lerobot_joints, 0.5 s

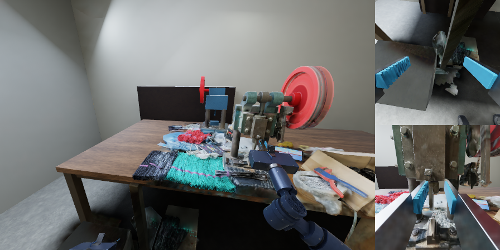R joints 136 -79 44 88 -49 -58 -108, 718 -376 178, 96 -18 21, -18 -98 -2, 27. L joints -78 -91 108 -105 19 50 -21, 568 398 -310, 72 -2 -69, -1 -100 3, 92. Torso joints 439. Base. Camera 133 -1 463, 95 0 -31, 1 -100 1
{"right_j1.pos": 135.7, "right_j2.pos": -78.9, "right_j3.pos": 44.3, "right_j4.pos": 88.4, "right_j5.pos": -49.5, "right_j6.pos": -57.5, "right_j7.pos": -108.2, "right_grip.pos": 29, "left_j1.pos": -77.6, "left_j2.pos": -91.4, "left_j3.pos": 107.6, "left_j4.pos": -105.3, "left_j5.pos": 18.9, "left_j6.pos": 49.6, "left_j7.pos": -21.5, "left_grip.pos": 99, "t1.pos": 439.4, "forward.pos": 0.0, "left.pos": 0.0, "turn_left.pos": 0.0}

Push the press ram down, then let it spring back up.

{"right_j1.pos": 142.9, "right_j2.pos": -79.8, "right_j3.pos": 44.5, "right_j4.pos": 96.9, "right_j5.pos": -34.8, "right_j6.pos": -65.9, "right_j7.pos": -123.0, "right_grip.pos": 28, "left_j1.pos": -77.6, "left_j2.pos": -91.4, "left_j3.pos": 107.6, "left_j4.pos": -105.3, "left_j5.pos": 18.9, "left_j6.pos": 49.6, "left_j7.pos": -21.5, "left_grip.pos": 99, "t1.pos": 439.4, "forward.pos": -0.2, "left.pos": 0.1, "turn_left.pos": 0.0}
